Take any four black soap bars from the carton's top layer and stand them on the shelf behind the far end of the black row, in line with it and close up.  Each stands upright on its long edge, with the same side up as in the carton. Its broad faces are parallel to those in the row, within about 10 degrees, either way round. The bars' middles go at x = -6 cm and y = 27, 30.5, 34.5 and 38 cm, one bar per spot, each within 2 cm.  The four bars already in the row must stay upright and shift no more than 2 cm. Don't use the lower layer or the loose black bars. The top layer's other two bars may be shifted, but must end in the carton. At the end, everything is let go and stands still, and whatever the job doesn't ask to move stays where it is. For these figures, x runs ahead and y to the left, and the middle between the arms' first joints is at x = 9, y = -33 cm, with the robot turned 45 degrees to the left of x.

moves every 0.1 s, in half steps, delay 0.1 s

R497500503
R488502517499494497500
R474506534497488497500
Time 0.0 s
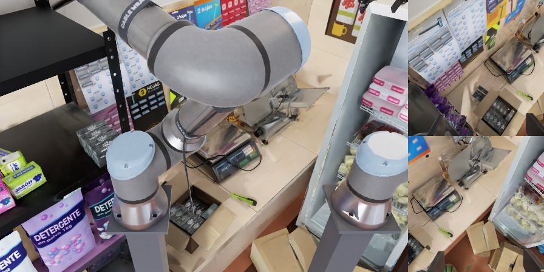C540 R627586492501588548600499501087 L444587494502588547600498501087

R456512559496480494500
R434518584495472491500
R410528608492462488500
R386540631491454487500
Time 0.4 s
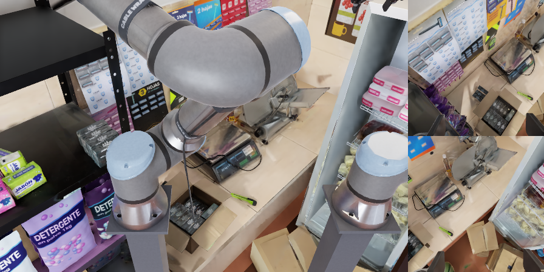C540 R623587498499588547600497508087 L444587494502588547600498501087

R362556651490446484500
R339576664488438482500
R314600675488432482500
R352584635491446485500
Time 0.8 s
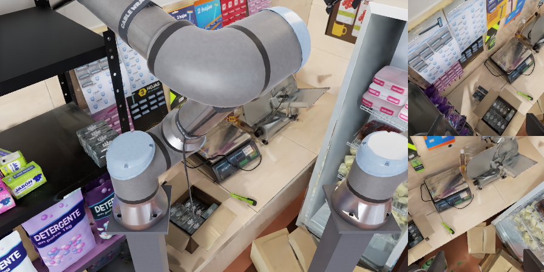C540 R607594516496591542595491529087 L444587494502588547600498501087

R333604638490442484500
R312630639490436482500
R348608609491448487500
R320640617491438485500
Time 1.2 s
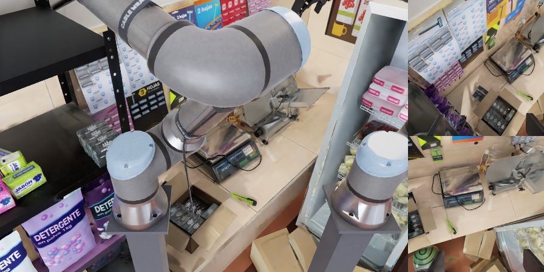C540 R584608535492593536582486555087 L444587494502588547600498501087

R295674614490432484500
R333646589492444488500
R304686590491436485500
R356642562494452489500
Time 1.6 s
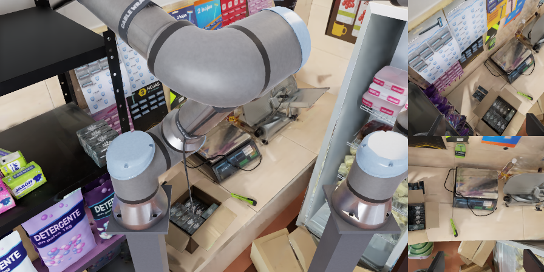C540 R565624546489595530567484573087 L444587494502588547600498501087

R326686560492442488500
R299732552491430487500
R333696539493442490500
R312740527492432488500
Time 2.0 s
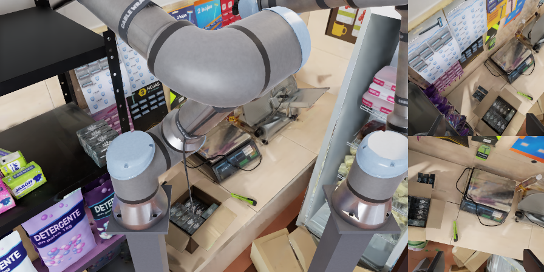C540 R541650555488597523543484589087 L444587494502588547600498501087

R362682515495450491500
R342728501493440490500
R381676497494454493500
R358730480493442490500
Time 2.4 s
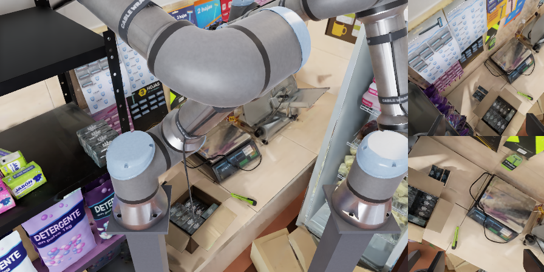C540 R523674557487598518520485597087 L444587494502588547600498501087

R393678480494456493500
R374734463493444490500
R405682468494458493500
R390736446494446493500
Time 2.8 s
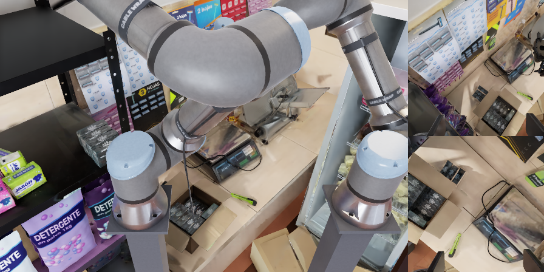C540 R510696554487598513502487599087 L444587494502588547600498501087

R419682455495458496500
R408732430494446495500
R408772408492438494500
R429726420494448495500
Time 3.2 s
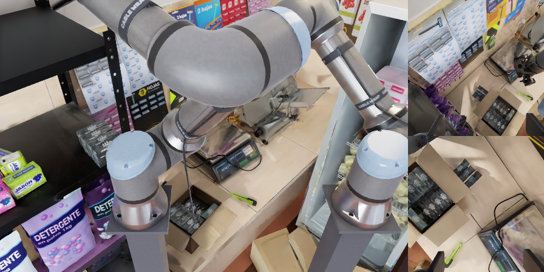C540 R499721548487599508481490598087 L444587494502588547600498501087

R431756399492442494500
R456688423495458496500
R460716403494452495500
R468736387494448495500
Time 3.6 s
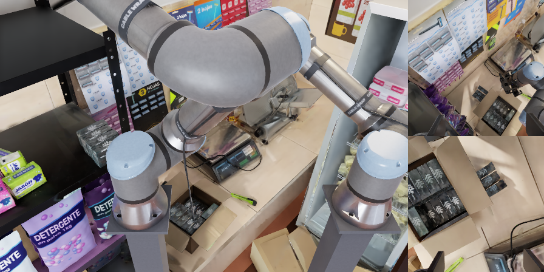C540 R490750538489599502460493591087 L444587494502588547600498501087

R477692404495458496500
R485706392495454498500
R496708386495454498500
R506710380493452497500
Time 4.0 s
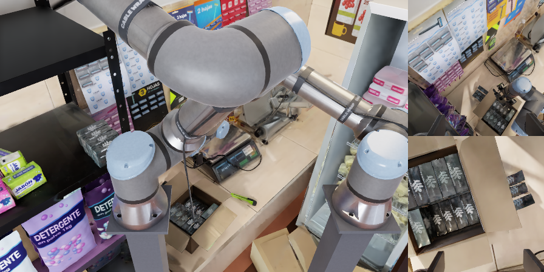C540 R487775525491600498443496582087 L444587494502588547600498501087

R515702379493454497500
R519678390495458498500
R519644408495466498500
R518604431496476498500
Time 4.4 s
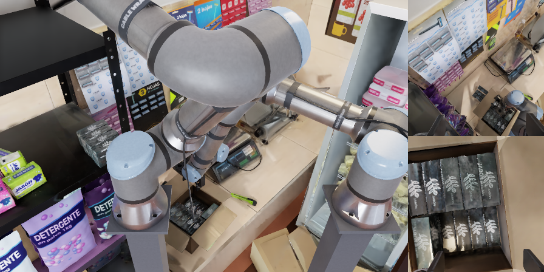C540 R489801510493600493427500568087 L444587494502588547600498501087

R512566455498484499500
R507538475500490500500
R504520486
R501510494
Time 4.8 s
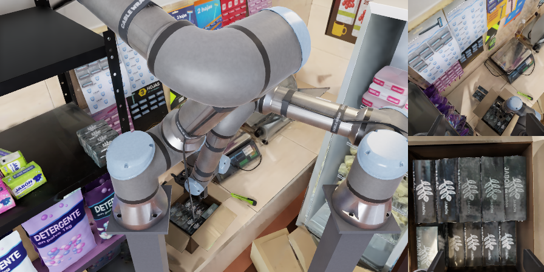C540 R490809505494599492423500563087 L444587494502588547600498501087

R501506498
R501504498
hold
hold
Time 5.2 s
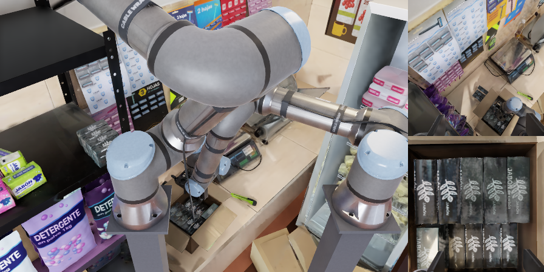C540 R490809505494599492422500563087 L444587494502588547600498501087

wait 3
R498508499
R496518498
R495528498
R495534498
R495540498
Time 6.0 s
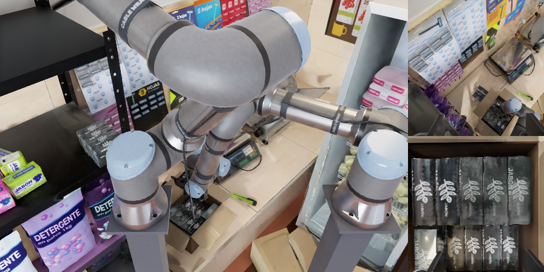C540 R490811504494599492422500563087 L444587494502588547600498501087

R495544498
R495538498
R496540498
R496540498
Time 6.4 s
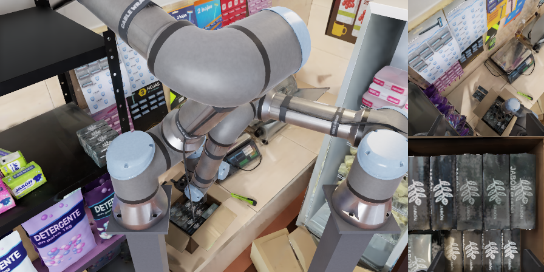C540 R489816504494599492422500563087 L444587494502588547600498501087

R496540498
R499540497
R499538497
R499536497
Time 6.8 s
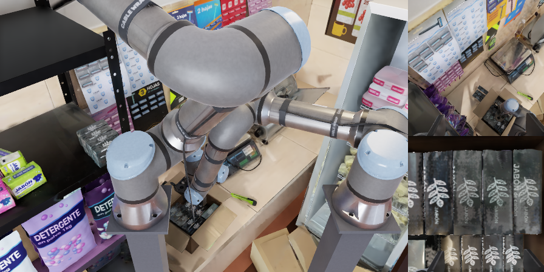C540 R488821504494599492422500563087 L444587494502588547600498501087

R499534497
R499530497
R499526497
R497520497
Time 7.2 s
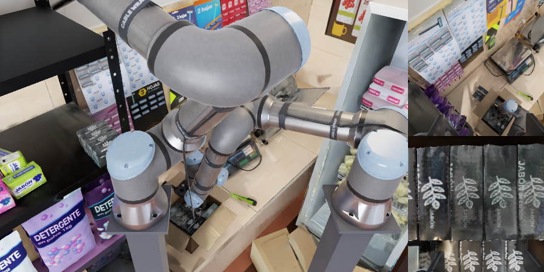C540 R488825504494599492422500563087 L444587494502588547600498501087

R496516494
R493514490
R493512490
R493510490
